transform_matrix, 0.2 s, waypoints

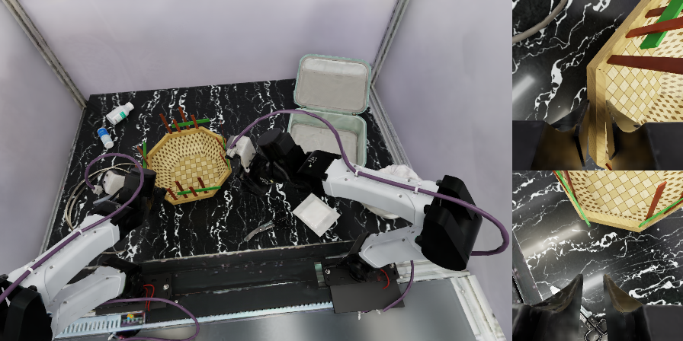R 212 -10 164, 32 73 -60, 91 -41 0, 22. L 255 241 76, 71 16 -69, 66 -51 56, 17. Camera -179 -18 848, 53 -3 -85, -9 -100 -1
right matrix: 0.246 0.913 0.324 0.212 0.552 -0.407 0.728 -0.010 0.797 0.000 -0.604 0.164; gripper: 0.022
left matrix: 0.260 0.655 0.709 0.255 0.846 -0.509 0.160 0.241 0.466 0.558 -0.687 0.076; gripper: 0.017

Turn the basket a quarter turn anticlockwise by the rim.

right matrix: 0.245 0.914 0.324 0.212 0.552 -0.407 0.728 -0.010 0.797 0.000 -0.604 0.164
left matrix: 0.264 0.650 0.713 0.256 0.849 -0.507 0.148 0.239 0.458 0.566 -0.685 0.078; gripper: 0.050
